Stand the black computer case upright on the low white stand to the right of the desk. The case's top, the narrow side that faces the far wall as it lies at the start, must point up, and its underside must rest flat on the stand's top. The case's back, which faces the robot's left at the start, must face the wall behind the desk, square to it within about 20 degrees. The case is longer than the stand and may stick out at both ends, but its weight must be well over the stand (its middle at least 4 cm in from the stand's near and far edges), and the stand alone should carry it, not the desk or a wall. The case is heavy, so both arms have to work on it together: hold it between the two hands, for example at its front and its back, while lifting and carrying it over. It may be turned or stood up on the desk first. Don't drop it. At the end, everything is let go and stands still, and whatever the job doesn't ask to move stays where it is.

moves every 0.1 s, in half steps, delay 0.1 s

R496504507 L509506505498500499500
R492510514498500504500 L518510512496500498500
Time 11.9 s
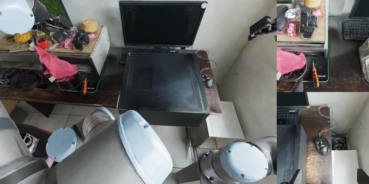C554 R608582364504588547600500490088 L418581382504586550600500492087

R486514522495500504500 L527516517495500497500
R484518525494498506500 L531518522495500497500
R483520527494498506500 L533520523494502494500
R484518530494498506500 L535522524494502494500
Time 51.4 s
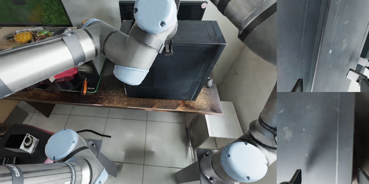C554 R530590402487595470505531595088 L527583377524564573487428568088

L500512500
R500504500 L500512500
R500504500 L500514500
R500506500 L500514500
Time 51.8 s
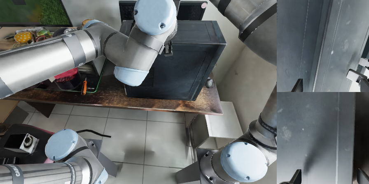C554 R530591401487595470505531595088 L527584377524564573487428568088

L500512500
R500504500 L500512500
R500504500 L500512500
R500504500 L500514500
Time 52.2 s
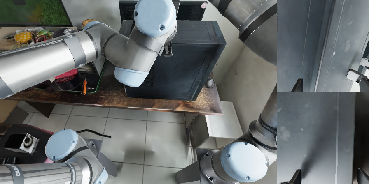C554 R530592402487595470505531595088 L527585377524564573487428568088

R502506501 L500514500
R502504501 L500510500
R500500500 L500500500
L500500500
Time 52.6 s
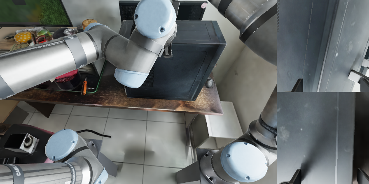C554 R530592402487595471505530595088 L527586376524564573487428568088

R500498500
R500496500
R500494500
R499494502
R500496500 L501500503
R501496498 L500500504
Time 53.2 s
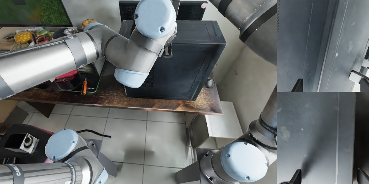C554 R530591401487595470505530595088 L527586376524564573487428568088

R502496496 L502502505
R501496494 L501502507
R501496494 L501502507
R501496494 L501502507
R501498494 L501500507
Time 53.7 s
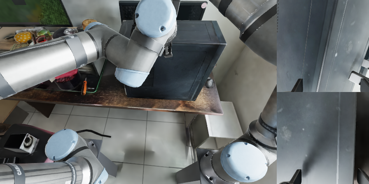C554 R530591401487595470505530595088 L527586377524564573487428568088

R501498494 L501500507
R501498494 L501500507
R500498496 L501500507
R500498496 L499500506
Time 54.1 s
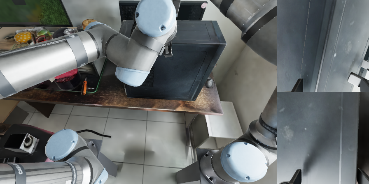C554 R530591400487595470505531595088 L527586378524564573487428568088

L499500506
L500500504
hold
hold
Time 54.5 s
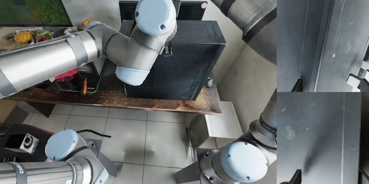C554 R530591400487595471505530595088 L527586378524564573487428568088

hold
R498500499
hold
R499500497 L499498502
L499498502
L499498502
L499498502
L499498502
L499498502
L499498502
L499498502
L499498502
L499498502
R499498497 L498498504
R497498496 L498498504
R498498495 L498496504
R498498495 L497496505
R498498495 L497496505
R498498495 L498496504
R498498495 L498496504
R498498495 L498496504
R498498495 L496496503
R498498495 L496496503
R498498495 L496496503
R498498495 L498496504
R497498494 L497496505
R498496492 L496494507
R498494492 L496490507
R498492492 L496488507
R498490492 L496484507504498497500
R498488492 L496482507
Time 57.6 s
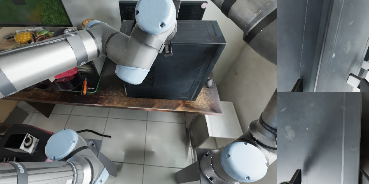C554 R530591400488595471505530595088 L527586379524565572488429569088

R498486492 L496480507
R495486493 L496478507
R495486493 L496474507
R496484491 L496472507
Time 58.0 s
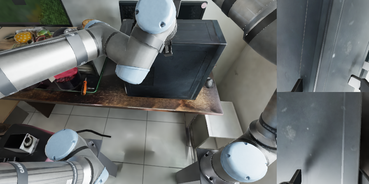C554 R531589400488595471505530595088 L527586379524565572488429569088

R499482490496502503500 L497468505
R500482488 L498468504504500497500
R502480488496506503500 L499466502504504497500
R503480486496508503500 L500466500504506497500
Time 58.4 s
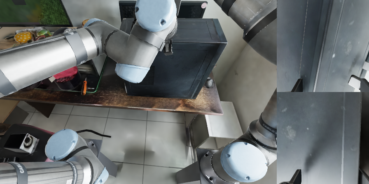C554 R531588400487595471506530595088 L527584379524565572488428569088

R507480483497512501500 L501468498504510497500
R511480481499516502500 L501470498504514497500
R517482477499520502500 L503474495504518497500
R521486475499522502500 L504478493504520497500
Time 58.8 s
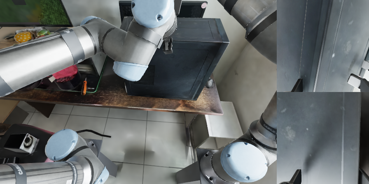C554 R532587399486595471510530595088 L528582378528565571491429569088

R523490471499526502500 L505482491504524497500
R525492471499528502500 L508484490504526497500
R529492468499532502500 L510486490504530497500
R530492466498534504500 L511486488505532498500
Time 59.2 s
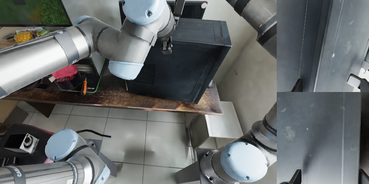C554 R536586396483595473521530593088 L529582376536565567499429570088

R531492464498534504500 L514486487505534498500
R532492463498536504500 L514486487505536498500
R524494470498528504500 L509486491504528497500
R524494470498528504500 L511486492504528497500
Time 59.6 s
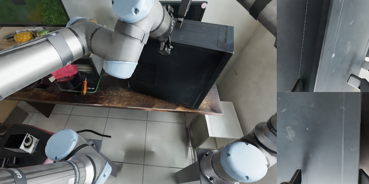C554 R540586393479595476534530589088 L531582374545565561509429569088

R524494470498530504500 L511486492504528497500
R517494473498524504500 L508486493504522497500
R518492471498526504500 L511486492504526497500
R521492470499528502500 L514488492504528497500
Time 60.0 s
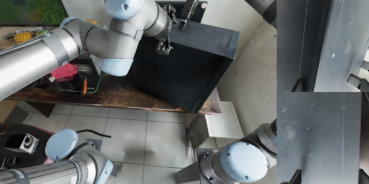C554 R544586391477595478544530585088 L532582373551565556516429568088

R525492468499532502500 L515488490504532497500
R526492464498534504500 L516488491504536497500
R527492463498536504500 L519488490504538497500
R529492464500536504500 L519490490503538499500
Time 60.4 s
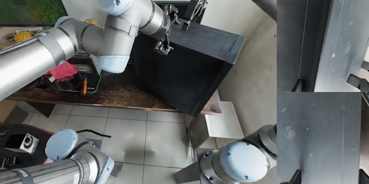C554 R548586388474595482555530578088 L534582371559565548525428565088

R529494464500538504500 L521490491503538499500
R528494465500538504500 L523488492504538497500
R528494465500538504500 L524486493504538497500
R528494465500538504500 L524486493504540497500
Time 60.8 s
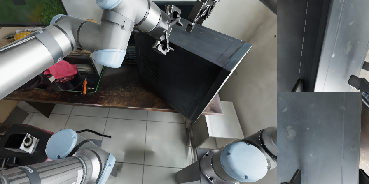C554 R552586384471595486567530568088 L536582370565565539536429560088

R527492467500538504500 L526486494504540497500
R527492467500538504500 L526486494504540497500
R527492467500538504500 L528486495502540496500
R526492469500538504500 L528486495502540496500
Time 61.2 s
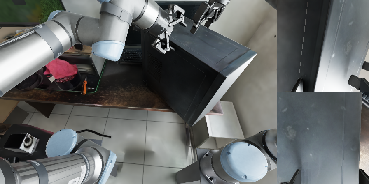C554 R557586380469595491577530557088 L539582369571565528545429554088

R526494469500538504500 L530486496502540496500
R526494469501538503500 L530486496502540496500
R525494471501536503500 L531486497502540496500
R525494471501536503500 L531486497502540496500
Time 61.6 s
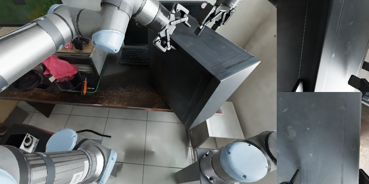C554 R561586377468595496585530543088 L541582369574565516553429546088

R524492472501536503500 L533486498502538496500
R526492473501538503500 L536486497502538496500
R518492480501528503500 L529486498502530496500
R515494481500528504500 L529486498502530496500
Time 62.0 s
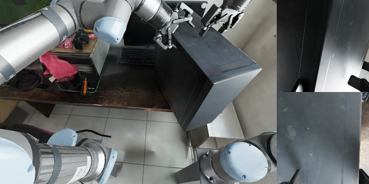C554 R565586373468595501591530530088 L544582369576565504559429537088

R515494481500526504500 L529486498502530496500
R510494485501522503500 L524488497502524496500
R512494486501524503500 L526488498502526496500
R512496486503524504500 L526490498502524496500
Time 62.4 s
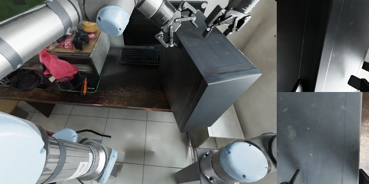C554 R568586371468595504593530521088 L546582369576565497563429531088

R509496487503522504500 L527490497502524496500
R509498487503520504500 L527492497502524496500
R508498489503520504500 L527492497502522496500
R508498490501518503500 L525494496500522496500
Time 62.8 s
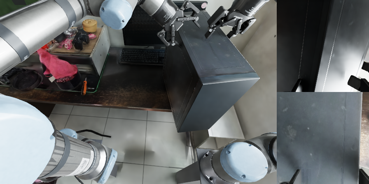C554 R570587369469595507595530511088 L549583369575565489566429525088

R504496493501514503500 L521492495500516496500
R503498495501512503500 L521492495500516496500
R503498495501512503500 L520492497500514496500
R502498496503512504500 L520494497502514496500
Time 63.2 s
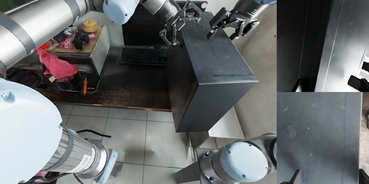C554 R572587368470595509595530505088 L550583370574565484567429520088

R500498496503510504500 L518492496502512496500
R499498497503508504500 L516492495502512496500
R499498497503508504500 L516494495500510496500
R499498497501508503500 L516494495500510496500
